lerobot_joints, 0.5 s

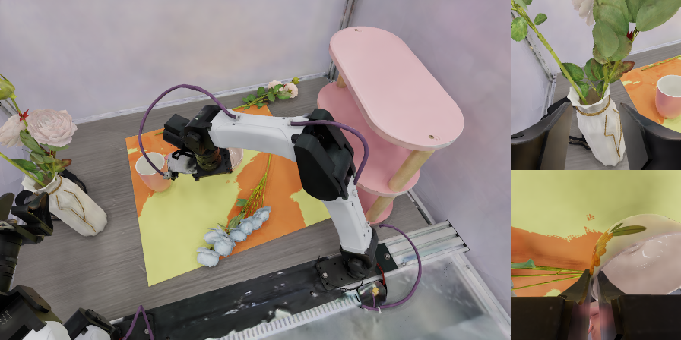R joints 47 119 103 -64 14 -40, 325 -45 98, 28 -4 -96, 96 -7 28, 6. L joints 39 20 25 4 47 5, 238 343 285, 99 -14 10, -11 -97 -20, 49. Camera -124 -3 736, 55 -15 -82, -28 -96 0
{"right_j1.pos": 47.0, "right_j2.pos": 118.8, "right_j3.pos": 102.5, "right_j4.pos": -63.9, "right_j5.pos": 13.8, "right_j6.pos": -39.7, "right_grip.pos": 7, "left_j1.pos": 39.3, "left_j2.pos": 20.4, "left_j3.pos": 25.5, "left_j4.pos": 4.0, "left_j5.pos": 46.8, "left_j6.pos": 4.8, "left_grip.pos": 57}

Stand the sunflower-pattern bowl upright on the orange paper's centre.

{"right_j1.pos": 45.8, "right_j2.pos": 124.5, "right_j3.pos": 105.9, "right_j4.pos": -63.5, "right_j5.pos": 5.4, "right_j6.pos": -47.0, "right_grip.pos": 0, "left_j1.pos": 39.3, "left_j2.pos": 20.4, "left_j3.pos": 25.5, "left_j4.pos": 4.0, "left_j5.pos": 46.8, "left_j6.pos": 4.8, "left_grip.pos": 58}
